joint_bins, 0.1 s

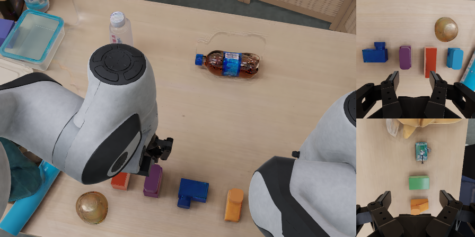R joints 4 -28 1 -170 0 141 52, 311 -221 163, -1 -1 -100, -100 3 1, 80. L joints -11 -16 -16 -161 -6 145 114, 333 91 156, 0 2 -100, 1 100 2, 52. Camera 76 -33 897, 42 7 -90, 17 -99 0

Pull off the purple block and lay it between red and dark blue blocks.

125 122 127 136 127 114 125 241 132 119 134 131 131 116 135 157
